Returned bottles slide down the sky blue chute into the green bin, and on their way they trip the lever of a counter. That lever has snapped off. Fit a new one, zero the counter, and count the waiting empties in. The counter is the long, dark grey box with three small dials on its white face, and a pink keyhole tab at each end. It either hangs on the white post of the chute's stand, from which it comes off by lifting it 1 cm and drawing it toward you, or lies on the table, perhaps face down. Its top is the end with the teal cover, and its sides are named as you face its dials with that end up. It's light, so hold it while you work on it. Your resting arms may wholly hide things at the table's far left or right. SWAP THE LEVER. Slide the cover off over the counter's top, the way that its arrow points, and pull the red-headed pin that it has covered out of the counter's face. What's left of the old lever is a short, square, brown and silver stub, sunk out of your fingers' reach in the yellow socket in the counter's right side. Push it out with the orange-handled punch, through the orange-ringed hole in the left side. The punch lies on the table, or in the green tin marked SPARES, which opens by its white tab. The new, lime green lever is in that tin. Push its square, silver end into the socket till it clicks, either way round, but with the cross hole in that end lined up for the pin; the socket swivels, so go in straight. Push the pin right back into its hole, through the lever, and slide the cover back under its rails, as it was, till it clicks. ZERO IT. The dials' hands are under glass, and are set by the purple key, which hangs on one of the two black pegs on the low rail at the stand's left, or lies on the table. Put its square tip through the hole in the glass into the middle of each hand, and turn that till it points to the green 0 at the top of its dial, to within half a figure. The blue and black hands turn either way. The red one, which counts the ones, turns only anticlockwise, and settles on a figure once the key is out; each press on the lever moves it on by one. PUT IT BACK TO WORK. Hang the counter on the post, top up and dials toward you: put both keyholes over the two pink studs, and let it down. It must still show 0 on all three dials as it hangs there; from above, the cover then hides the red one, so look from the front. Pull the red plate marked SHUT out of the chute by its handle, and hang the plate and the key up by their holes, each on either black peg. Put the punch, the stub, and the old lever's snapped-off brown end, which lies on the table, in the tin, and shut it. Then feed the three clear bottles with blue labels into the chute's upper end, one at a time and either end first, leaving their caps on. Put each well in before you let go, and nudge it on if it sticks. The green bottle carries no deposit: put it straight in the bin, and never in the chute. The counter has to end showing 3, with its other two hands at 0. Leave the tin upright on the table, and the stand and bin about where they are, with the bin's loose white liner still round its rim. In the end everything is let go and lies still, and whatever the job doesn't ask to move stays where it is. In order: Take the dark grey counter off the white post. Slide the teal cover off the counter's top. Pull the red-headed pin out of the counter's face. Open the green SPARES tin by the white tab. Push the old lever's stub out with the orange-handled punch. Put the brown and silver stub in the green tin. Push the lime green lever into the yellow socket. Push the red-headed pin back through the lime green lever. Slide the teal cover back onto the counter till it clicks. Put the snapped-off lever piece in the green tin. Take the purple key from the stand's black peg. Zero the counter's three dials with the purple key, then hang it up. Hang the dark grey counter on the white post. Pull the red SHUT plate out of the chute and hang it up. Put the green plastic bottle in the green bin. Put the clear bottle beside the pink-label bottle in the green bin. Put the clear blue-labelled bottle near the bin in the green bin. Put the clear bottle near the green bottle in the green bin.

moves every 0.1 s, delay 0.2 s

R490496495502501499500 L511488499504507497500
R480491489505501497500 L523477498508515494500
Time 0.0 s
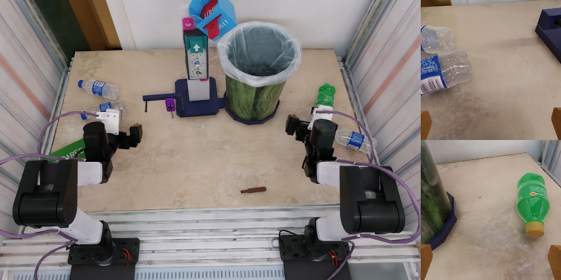C561 R582714391512538592598508484093 L427720389511544589599497489093

R459483482509499496500 L532457497514522491494
R448471479514499496500 L537438497521526489494
R441461485518498498500 L537423498527527489493
R440458490520499499500 L538417498530528489500
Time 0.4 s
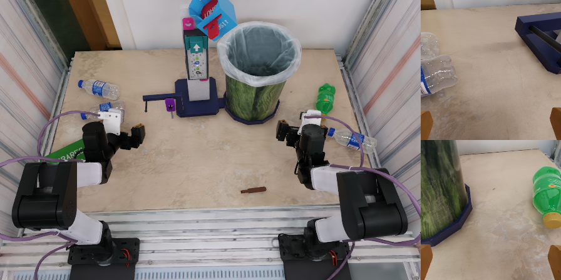C561 R571715386507538592599504491093 L432717388523540589597493478089

R441460498518500500494 L538415498530528489495
R440462506516501500494 L537411497530528488500
R438462517515501501500 L534407499530527489500
R435460524515500502500 L531408498529526490500
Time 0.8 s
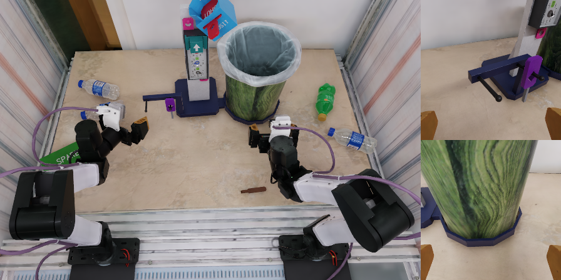C561 R546708381495526597600501505090 L442701388547519586588489454082

R435462528515501502500 L525422498525522492500
R435465531514501501500 L520438499520518493500
R437467534514502501500 L516456500514514495500
R440469536514503502500 L514464499510512496500
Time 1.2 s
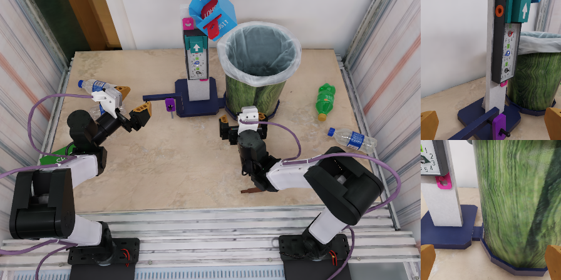C561 R522700388489516598599500511088 L450679389565495576576495435082

R448472535513504503500 L510472498508509497500
R455476532512504503500 L506478498507506498500
R467480527510504502500 L504484499505504499500
R475483524509503502500 L503486500504503499500
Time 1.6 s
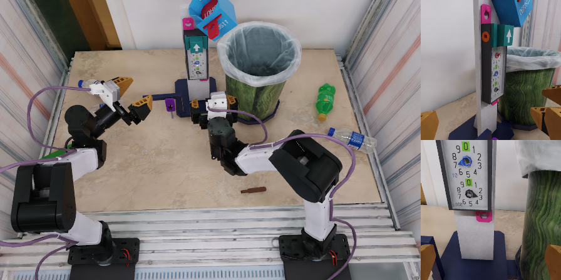C561 R501694399487505599599500513088 L453672389571487569570497428082

R487487521506503501500 L503487501504502499500
R494490521505503501500 L503487501504502499500
R499492515503503501500 L502488501504502500500
R501495511502503500500 L502493500503502500500
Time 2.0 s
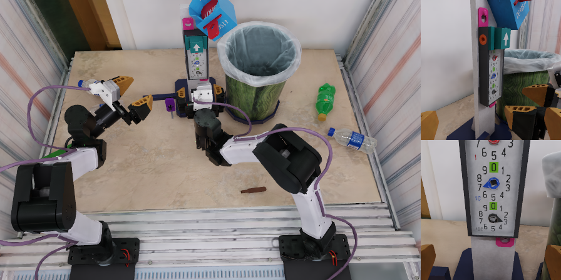C561 R492691406488498599599501512088 L453671389572486568568497427082

R502498507 L502497500
R501498506
R501498505
R501499505
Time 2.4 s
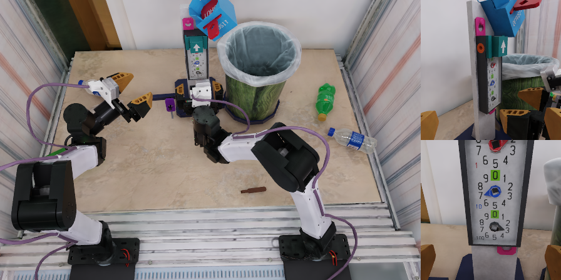C561 R492689408489497599599501511088 L454669389573484566567499426082

R502500505
R502501503
R502500502
hold
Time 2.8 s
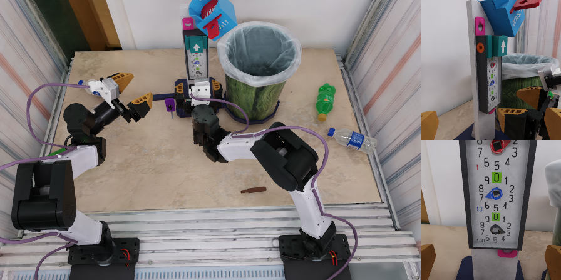C561 R491689409489496599599500511088 L454669389573484566567499426082

hold
hold
hold
hold
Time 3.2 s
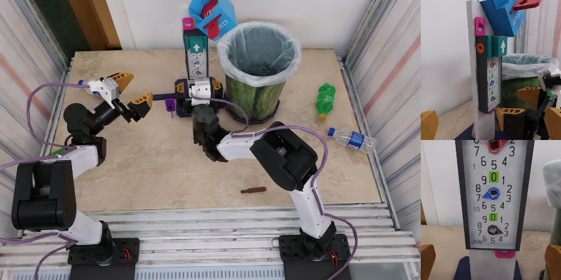C561 R492689409491496599600500509088 L454669389573484566567499426082

R500499506
R500498512
R500498517501500501500
R499500519
R497503519499499499500
R496504517
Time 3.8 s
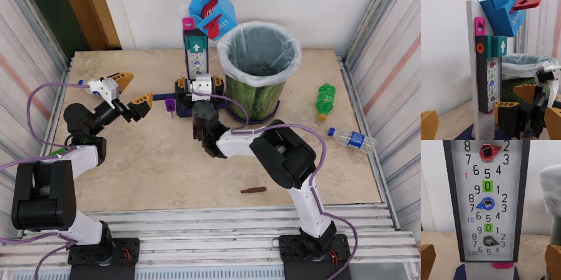C561 R493688413493494600600502507088 L454669389573484566567499426082

R494505511498497498500
R493507509497497498500
R492508508497496497500
R492508509497496497500
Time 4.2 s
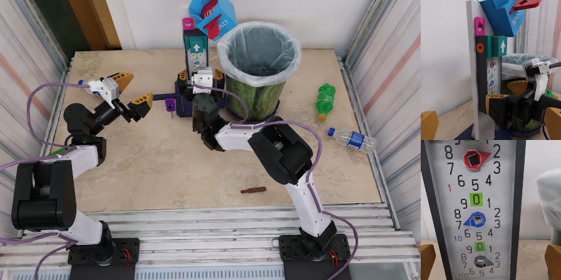C561 R494686419497492600600504504088 L454669389573484566567499426082

R493508507497496498500
R493508507497495498500
R492507507497495498500
R492507509497495498500
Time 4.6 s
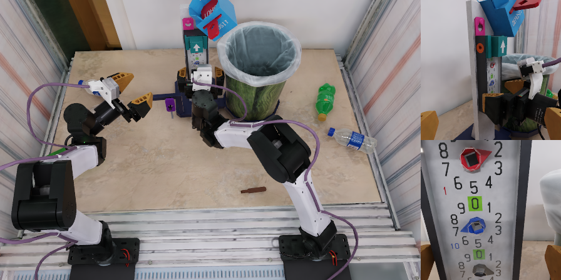C561 R494686421497493600600503503088 L454669389573484566567499426082

R492507507497495498500
R492508504497495498500
R492509501497495498500
R492509500497496498500
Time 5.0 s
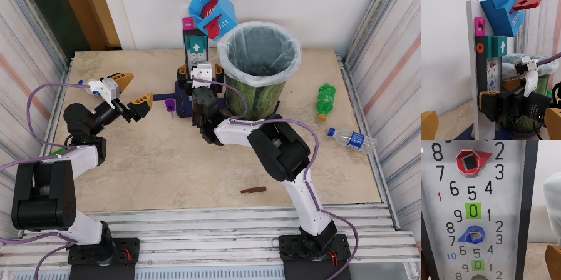C561 R494686423497493600600503503088 L454669389573484566567499426082

R492508500498496498500
R492508500498496498500
R493507500498496499500
R495504500499497499500
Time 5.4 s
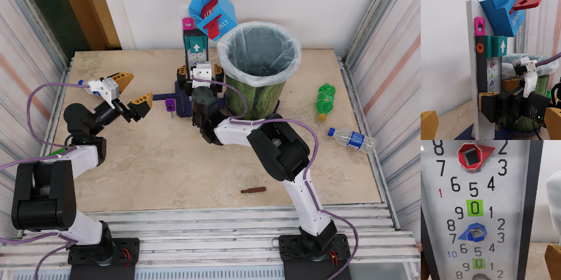C561 R493687424496494600600502504088 L454669389573484566567499426082

R497501500
hold
hold
hold
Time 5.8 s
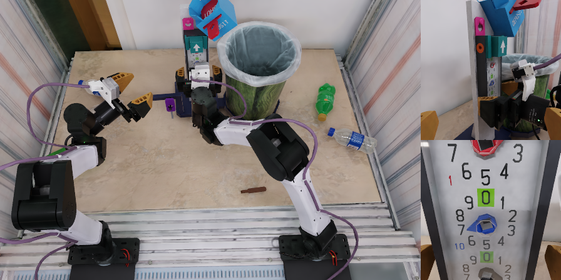C561 R492688424493495600600501507088 L454669389573484566567499426082

hold
R501500500500500501460
R501500500500500501460
R501500500500500501460
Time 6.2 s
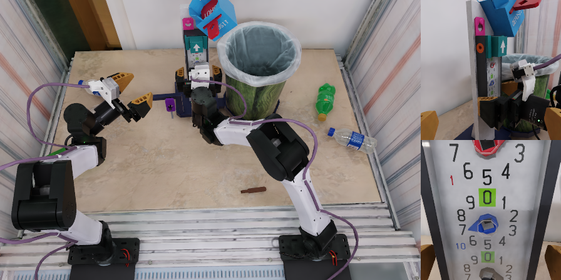C561 R492688424492495600600501508079 L454669389573484566567499426082

R502500500500501501460
R502500500500501500460
R502500500500501500460
hold
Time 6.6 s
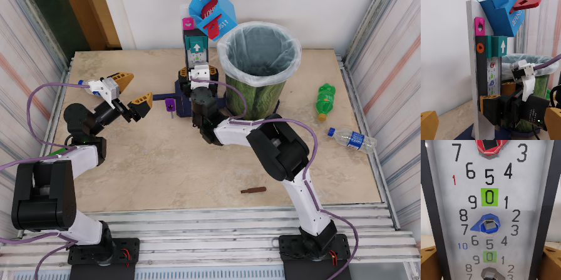C561 R491688424492495600600501508068 L454669389573484566567499426082

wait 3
R501498500
R501496500502500501490
R501494500
R501492500503500501490
R501489500504500501490
R501488500505500501490
R501486500506501501490
R501484500507501501490
R501483499506500501490
R501483499506500501490
R501484499506500501490
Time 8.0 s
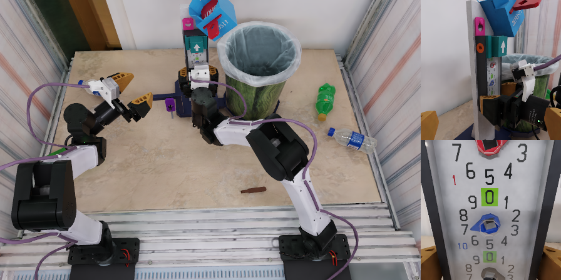C561 R491688424492494599600501508068 L454669389573484566567499426082

R501484499506500501490
R501484499506501501490
R501484499506501501490
R501484499506501501490
R501484500505500501490
R501484500505500501490
R501485500504500502490
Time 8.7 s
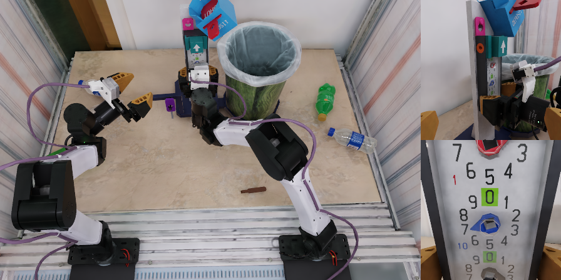C561 R491688424492493599600500508068 L454669389573484566567499426082

R502485500504500502490
R502485500504500502490
R502485500504500502490
R502485500504500502490
R502485500504500502490
R502485500504500502490
R501486500504500502490
R501487500503500502490
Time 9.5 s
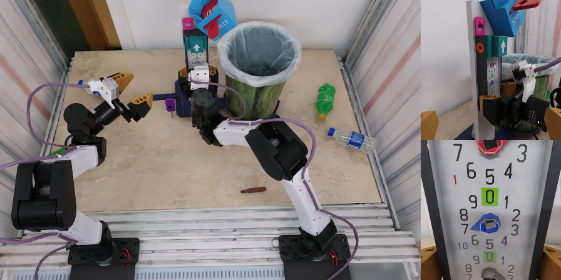C561 R491688424492493599600500508068 L454669389573484566567499426082

R501488500503500502490
R501490500502500503490
R500490500502500503490
R500491500501500503490
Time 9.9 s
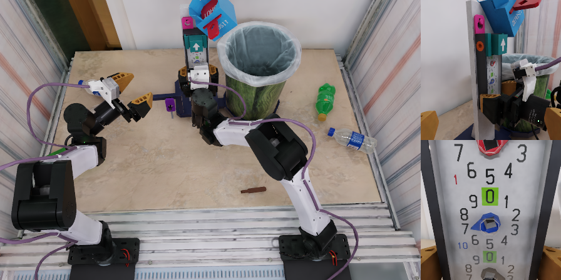C561 R491687424493491599600499507068 L454669389573484566567499426082

R500492500501500503490
R500492500501500503490
R500492500501500503490
R500493500501500503490
R500493500501500503490
R500493500501500503490
R500493500
R500493500
R500493500
R500494500
R500494500
R501494500
R501494500
R501494500
R501494500
R501494500
R501494500
R501494500
R501493500
R501492500
R501492500
R501492500
R501492500
R501492500
R501492500
R501492500
R501492500
R501492500
R501492500
R501492500
R501492500
R501492500
R501492500
R501491499
R502490499502500502490
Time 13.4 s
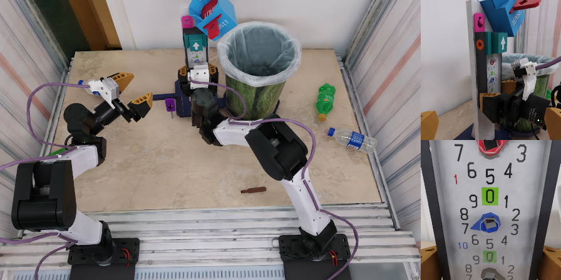C561 R491686424493490599600499507068 L454669389573484566567499426082

R502490499
R502490499
R502490499
R502490499
R502490499
R502490499
R502490499
R502491499
R502491499
R501495499
R501497499
R501497499
R501497499
R501497499
R501497499
R501497499
R501497499
R501497499
R501497499
R501497499
R501498499
R501500499501500500490
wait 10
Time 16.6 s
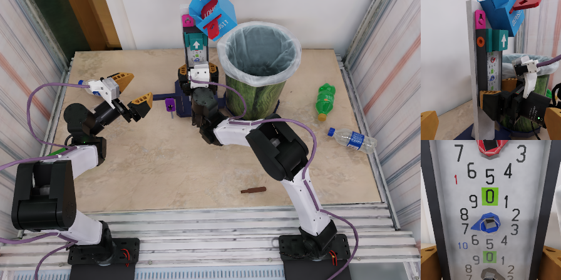C561 R491685424492489599600500508068 L454669389573484566567499426082

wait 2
R500500498502500501490
R500501498
R499502498
hold
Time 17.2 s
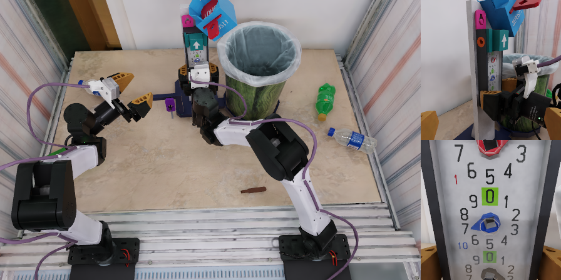C561 R492685423492489599600499508068 L454669389573484566567499426082

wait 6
R499501498
R498501497500500502490
R498502496499500502490
R498502496498500502490
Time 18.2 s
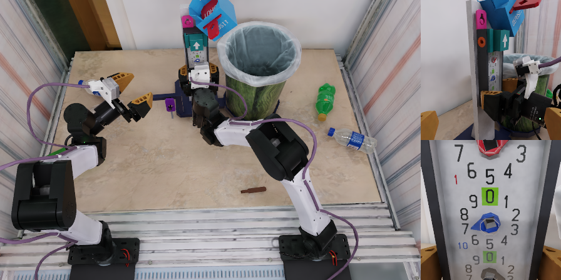C561 R492685423492488599600499508068 L454669389573484566567499426082

R500502497
R500503497
R500502497
R500502498
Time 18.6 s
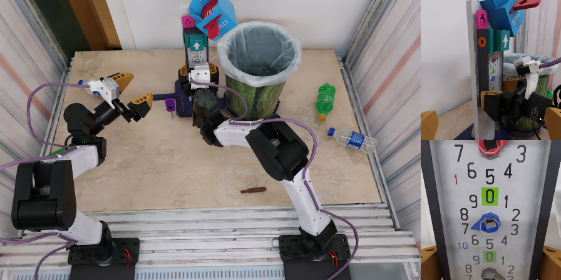C561 R492685423492488599600499508068 L454669389573484566567499426082

R500502498
R500502498
R500502498
R501502498
R501502499
R502502500
R502502501
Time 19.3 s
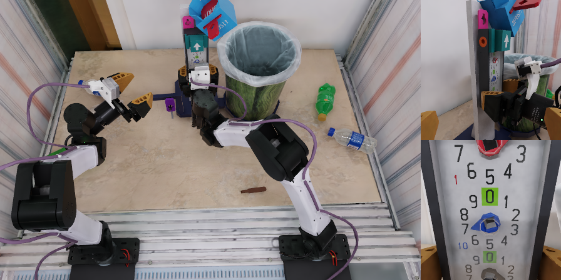C561 R491685422492488599600501509068 L454669389573484566567499426082

R502502501
R502502501
R501502501
hold
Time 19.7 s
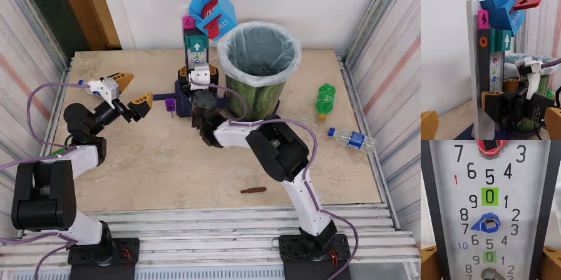C561 R491685422492489599600501508068 L454669389573484566567499426082

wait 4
R500501499
R500501497
R500502496
R501502495
R501502497
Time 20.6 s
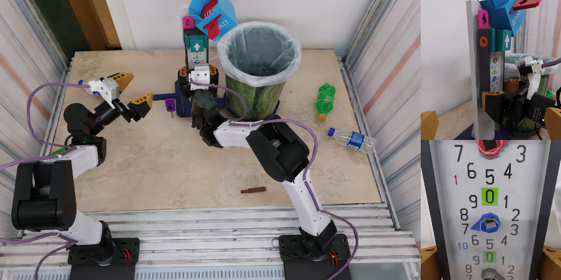C561 R491685421492489599600501508068 L454669389573484566567499426082

R501502498
R500502499
R501503500
R501503500
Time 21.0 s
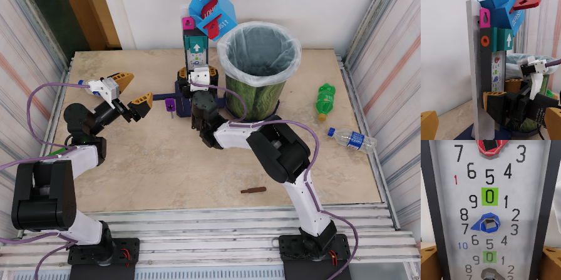C561 R491685420492490599600502509068 L454669389573484566567499426082

R501503500
R501503500
R500503500
R501503500
R500502500
R500502500
R500502501
hold
